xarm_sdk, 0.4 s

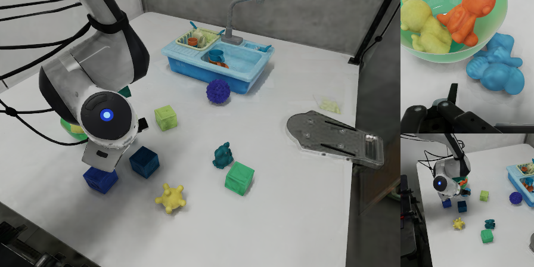R 533 22 65, 43 49 -76, 79 -61 5, 87. Camera 214 -369 556, 63 29 -72, 43 -90 1
arm.set_servo_cartesian([533.4, 22.1, 64.7, 176.1, -40.4, 54.8])
arm.set_gripper_position(844)

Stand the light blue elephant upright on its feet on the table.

arm.set_servo_cartesian([535.2, 21.7, 62.6, 175.8, -40.2, 54.6])
